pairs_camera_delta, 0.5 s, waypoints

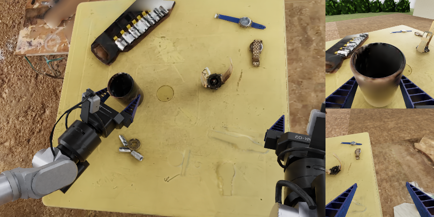R 304 30 664, 31 -59 74, 95 17 -26, 103. L -99 -49 903, 59 -71 38, 81 47 -35, 75. Camera 857, -22 -31 -93

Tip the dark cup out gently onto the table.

L: position x=+2 y=+3 z=+8 rotation rx=+0.3 ry=-0.2 rz=+0.4 grip=-17
